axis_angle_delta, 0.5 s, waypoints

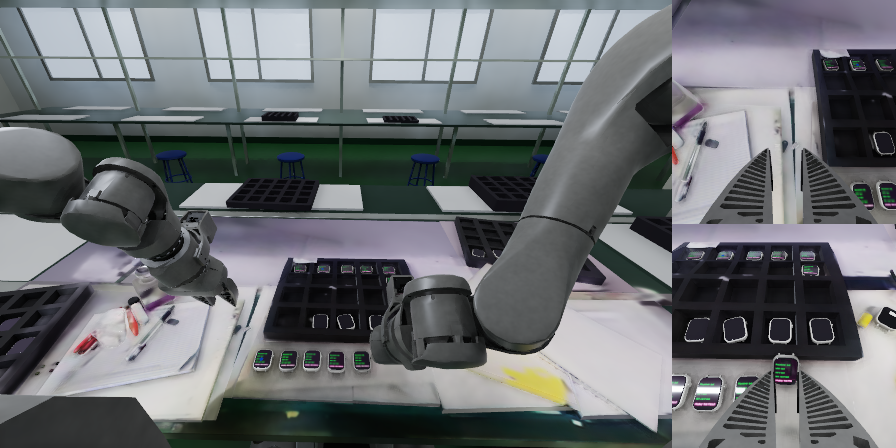R 122 -87 37, 50 0 -87, 0 -100 0, 29. L 178 265 117, 43 0 -90, -1 -100 0, 39. Base. Camera -240 24 553, 86 0 -51, 0 -100 1

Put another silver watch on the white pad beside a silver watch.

right position: 0.1 0.1 0.1; rotation: 0.01 -0.91 -0.41 7.9; gripper: 4.5
left position: 0.0 0.0 0.0; rotation: -0.87 0.44 0.23 0.1; gripper: 3.9
base: 0.0 0.0 0.0
